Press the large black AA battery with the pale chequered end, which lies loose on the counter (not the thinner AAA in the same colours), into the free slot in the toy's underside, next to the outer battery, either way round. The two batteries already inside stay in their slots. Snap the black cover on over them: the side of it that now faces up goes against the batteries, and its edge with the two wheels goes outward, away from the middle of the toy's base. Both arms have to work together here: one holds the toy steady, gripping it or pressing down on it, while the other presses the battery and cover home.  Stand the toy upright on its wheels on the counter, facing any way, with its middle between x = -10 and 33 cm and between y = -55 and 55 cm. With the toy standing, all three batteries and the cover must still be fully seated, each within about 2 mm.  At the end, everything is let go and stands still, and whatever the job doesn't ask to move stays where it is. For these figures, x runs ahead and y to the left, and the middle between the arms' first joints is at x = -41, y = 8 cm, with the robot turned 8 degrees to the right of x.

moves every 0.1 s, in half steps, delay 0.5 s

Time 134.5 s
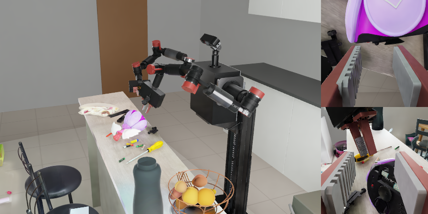C520 R472662738511513401401501489030e495623869 L480678706469592525426460555027e541601629

L512538515494494494500
L507522509498498495500
L503510503
hold
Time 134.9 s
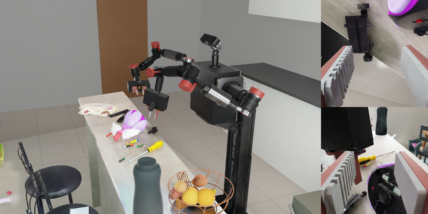C520 R471661739515509401401500485030e494625868 L489691711482598512415479548038e539605643

hold
hold
L503506510
L505514517
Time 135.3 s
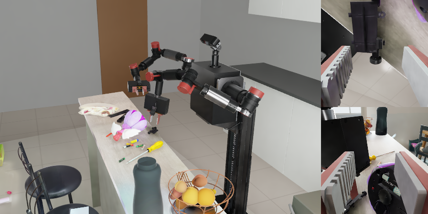C520 R471661739515509401401500485030e494625868 L492699714487599506411486544040e538610651

L508526524500500500492
L510534531500500500492
L508534524500502500493
L503532516500502500495
L499526508
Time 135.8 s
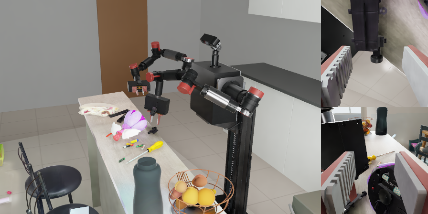C520 R471661739515509401401500485030e494625868 L492701715488599506412487545040e538611652

L499520502
L500510500
hold
hold
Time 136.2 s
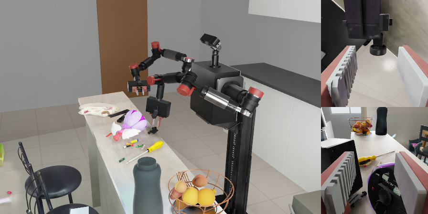C520 R471661739515509401401500485030e494625868 L494707720488599506412487545032e538615656

hold
L497502501
L495506502500498500500
L497504503500498500493
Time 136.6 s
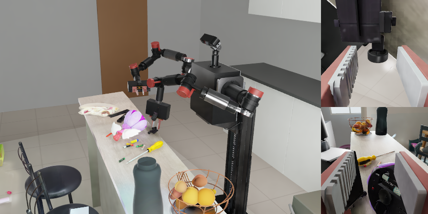C520 R471661739515509401401500485030e494625868 L494711721488599506412487545031e538618658

L499502502500500500493
L500500500500500500486
L500500500500500500486
L500500500500500500488
L500500500500500500490
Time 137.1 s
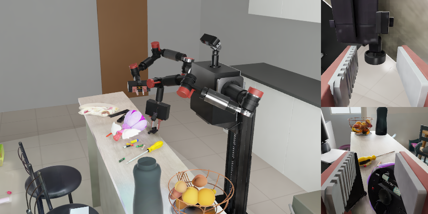C520 R471661739515509401401500485030e494625868 L493711722488599506412486545029e537618658

L500500500500500500491
L500500500500500500495
L500500500500500500495
L500500500500500500494
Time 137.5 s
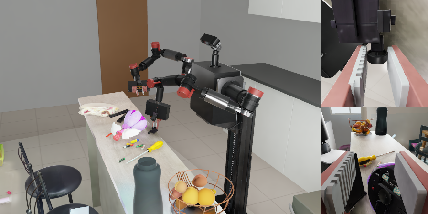C520 R471661739515509401401500485030e494625868 L493711722488599506412486545016e538619658

hold
hold
hold
L503486499502500501490
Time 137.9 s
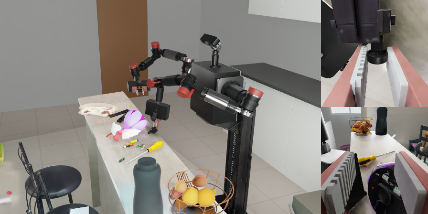C520 R471661739515509401401500485030e494625868 L493711722488599506412486545015e538619658

L503474499504502501490
L504446495506508500490
L509422493510510502490
L511414487519520507490
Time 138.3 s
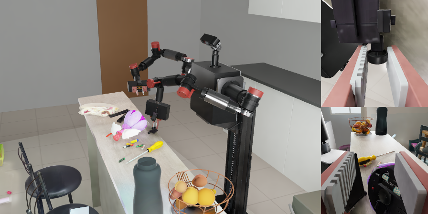C520 R471661739515509401401500485030e494625868 L493711722488599506412486545015e538619658

L509410480526530511490
L507414475533532516490
L508422473536536517490
R502500490 L508426471536536519490
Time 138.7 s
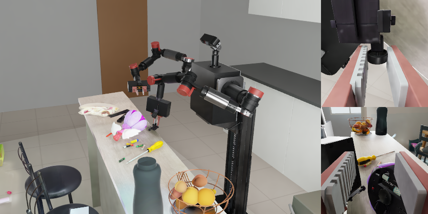C520 R471661739515509401401500485030e494625868 L495703721488599510413485547015e538613652

R502502482 L506426470537534522490
R508502465 L506430472538536524490
R512504449 L503436474539536529490
R513504441500500500505 L495454483542532532490
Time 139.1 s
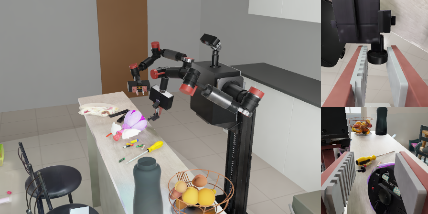C520 R471661739515509401401500485030e494625868 L497687718484594530426469559015e539605632

R516504438500500500505 L487468489544532533490
R515504448 L482486496535524527490
R511504457 L480498503528518523490
R506502470 L486502503518512515490
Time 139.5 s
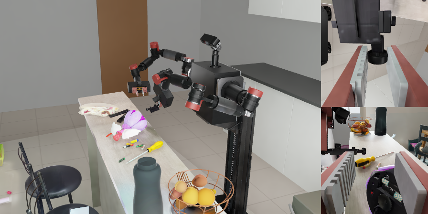C520 R472662735514509401401500486030e492626866 L500671713483578560453440565015e542614603

R505502481 L493504502512506507490
R503502491 L497502501507504505490
R501500498
hold
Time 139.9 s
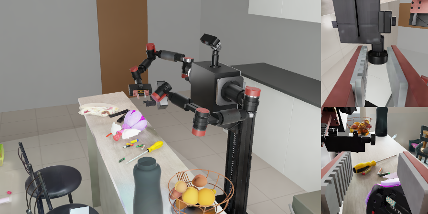C520 R474662723514509401401500486035e485627858 L497662710484553583487415551015e546638589

hold
hold
R500500494
R501500485497500501500
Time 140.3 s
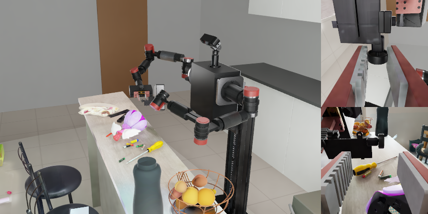C520 R475663718514509401401500486035e483628855 L495663711485542589498409542015e547649588

R502500477497500503500
R502502471497500503500
R504502472
R505502474
R502500482
R502500488
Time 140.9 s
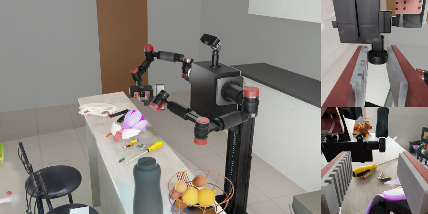C520 R476663716514508401401499486035e482629853 L495663711485542589498409542015e547649589

R500500494
R501500498
hold
hold
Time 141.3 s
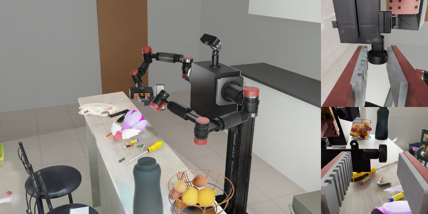C520 R476663710514507401401498486035e479631849 L495663711485542589498409542015e547649589

R500502494497500501500
R502502488496500501500
R500502494496500499493
R500502500498500499493
R500500500500500500486
R500500500500500500486
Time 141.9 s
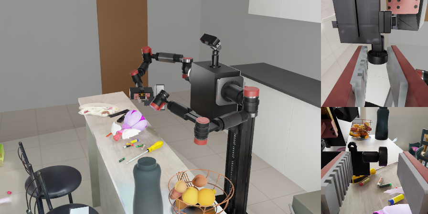C520 R477663709514507401401498486035e478631848 L495663711485542589498409542015e547649589

R500500500500500500486
R500500500500500500488
R500500500500500500489
R500500500500500500493
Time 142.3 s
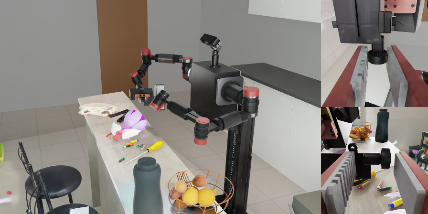C520 R477663708514505401401498486026e477634847 L495663711485542589497409542015e547649589

R500500500500500500493
R500500500500500500493
hold
hold
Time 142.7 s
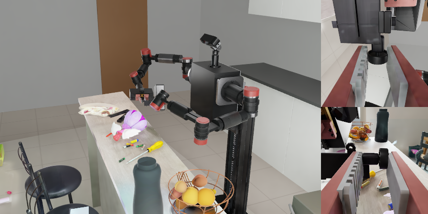C520 R477663708514505401401498486018e477634847 L495663711485542589497410543015e547649588

hold
L500500500500500500517
L500500500500500500517
L498500499500500500510
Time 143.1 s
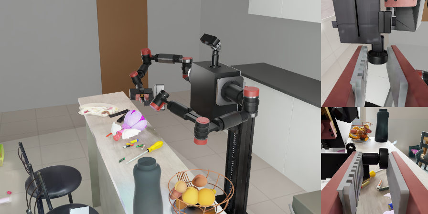C520 R477663708514505401401498486018e477634847 L495663711485542589497410543015e547649589

hold
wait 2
L502494490
L504488478
R498502512504504499490 L484488462494492500500
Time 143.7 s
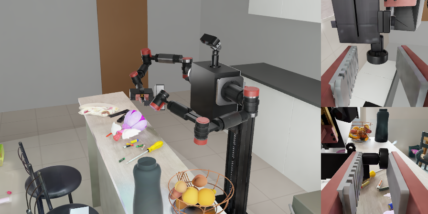C520 R477663708514505401401498486018e477634847 L495663711486542589498410542030e547649588

R495502526510508497490 L463490450489486500500
R493506538524524492490 L437496456485478499493
R492512546536540488490 L419504466482470498493
R486520550541548487490 L415506471481470500487
R482528551545554487490 L416508474481470500489
R476534544542552490490 L417516483481470500490
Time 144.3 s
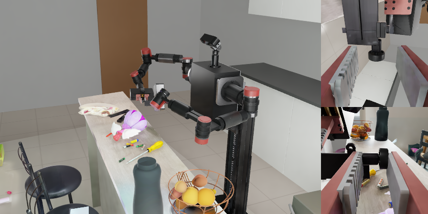C520 R477664709513507401401498487018e479631848 L493660705483545588496411545030e548646586

R467546539538550490490 L418522492482470502493
R470550530529540491490 L434536517484472503494
R475544521521530495490 L450546539487476502500
R483530513514520497490 L466544541489484500500
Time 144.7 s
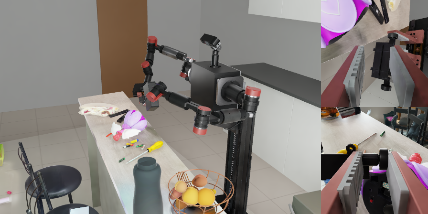C520 R474669719483535408403509521018e486610851 L476662697466556575483417554018e547634588

R491518507510512497490 L478536539491488501500
R497508503504506499490e493504491 L486524527495492502496
R500502500e495510502 L492514516497498501500
L495506507
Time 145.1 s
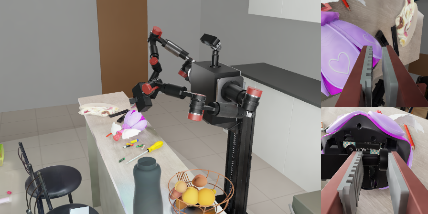C520 R468678727461557428415506552018e488593838 L461667697451563560471423558007e542623597

hold
hold
hold
R496502494 L500506500
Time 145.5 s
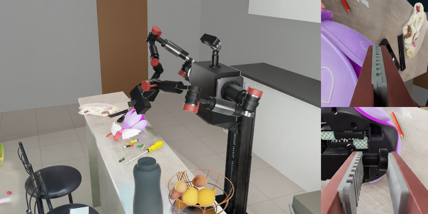C520 R465682729454563437421503561018e486592831 L455675705445567551466427559000e538618610

R493504491 L501510498
R491506484502498501490 L501518498
R487508478503496503490 L503526499
R491506484 L503524499
R495504490 L501520498
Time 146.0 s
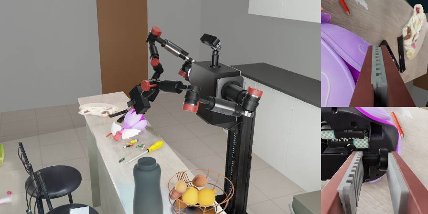C520 R465682729454563437421503561018e486592831 L455676706445567550466427559000e538618611

R498502495 L501516498
L500512500
L500506500
L501504498
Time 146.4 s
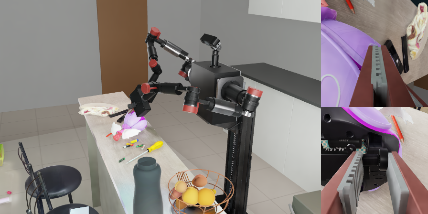C520 R463683726454563437420502560018e484593828 L455679706445567550466427559000e537620611

hold
hold
hold
L501504498
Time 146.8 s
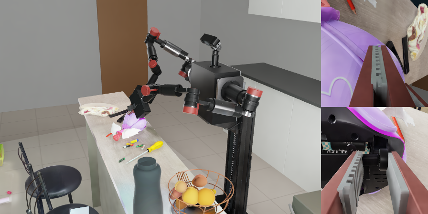C520 R462684725454563438420501560018e484593827 L455681706445566551466426558000e537621610

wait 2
R494502498
R491506495497502497490
R492506493
R493506491
R493504489
R493504489
R493504491
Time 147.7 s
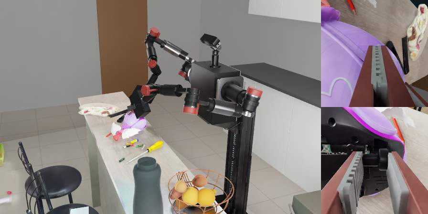C520 R462684724454563437420501560018e484594827 L455682706445566551466426558000e537621610

R495502492
R497502497
L502504501
hold
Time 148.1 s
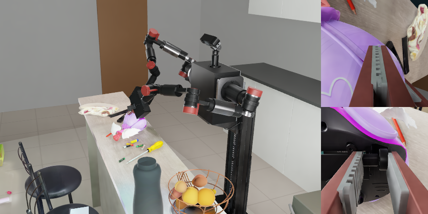C520 R460685722454563437421504561018e482595825 L455682706445566551465426558000e537621610

L502504501
hold
hold
L502502501
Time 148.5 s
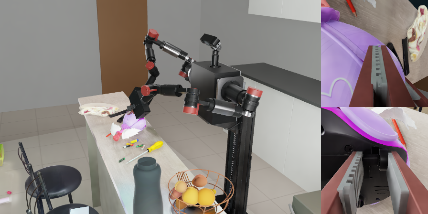C520 R459685721454563437421503561018e482596824 L454682705444566550466426558000e537621610

hold
R502500501 L502504501
L502504501
R502500501500498500514 L504502501
R502500501500500500513 L503498499
R509494512500500500508 L503494499
R517490523 L502490501
R514464507508500495508 L503480497
R510438491517500489508 L505472491
R491442461520500486511 L519462464501498503514
R484470460512502490508 L515476469501498503508
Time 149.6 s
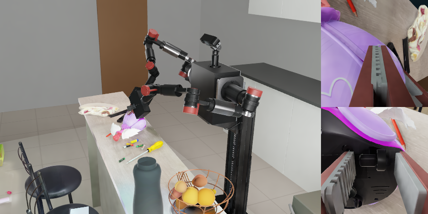C520 R458685721454563437421503561030e482596824 L454682705444566550466427558000e537621610

R481478446515502486500 L515470459502500505500
R458494421523500483500 L539464427506500506508
R455516407522502480500 L545462399510496508510
R457542412523500483507 L550464397510496508516
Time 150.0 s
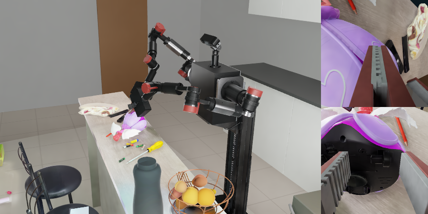C520 R461677721459571442419502559041e490584822 L457678703445567550465427559003e539619608

R462556412519500483507 L548462396509496510512
R470570423515500486505 L549460401509498510518
R478576432515500488500 L549460401509498510515
R483570452509500493500 L548462407512496509520
